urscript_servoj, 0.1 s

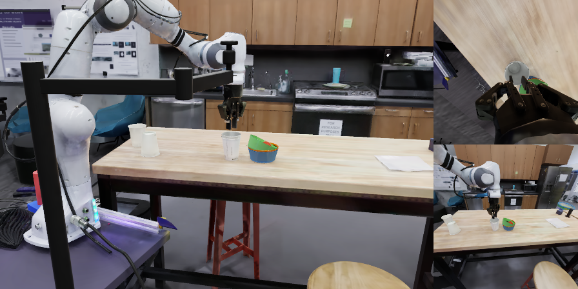R joints -27 11 -7 -110 2 120 77, 503 -326 139, -2 2 -100, 92 -39 -2, 30. Camera -766 -809 481, 88 38 -29, 40 -92 0
servoj([-0.4701, 0.1872, -0.1159, -1.9130, 0.0405, 2.1018, 1.3482])
rq_move(169)

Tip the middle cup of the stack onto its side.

servoj([-0.4566, 0.1801, -0.1194, -1.9266, 0.0371, 2.1350, 1.3428])
rq_move(167)
